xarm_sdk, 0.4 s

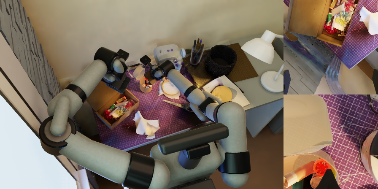R 589 -65 71, 44 22 -87, 45 -89 0, 0. L 391 153 396, 28 -1 -96, -65 -74 -18, 89. Camera -209 193 1293, 50 -13 -86, -26 -96 0
right.set_servo_cartesian([589.3, -65.5, 71.1, -179.9, -29.7, 26.7])
right.set_gripper_position(0)
left.set_servo_cartesian([391.0, 153.3, 396.2, -169.4, -12.5, -43.3])
left.set_gripper_position(841)

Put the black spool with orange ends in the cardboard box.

right.set_servo_cartesian([583.0, -56.4, 69.5, -179.5, -29.3, 26.7])
left.set_servo_cartesian([390.2, 152.7, 394.2, -169.4, -12.5, -43.3])
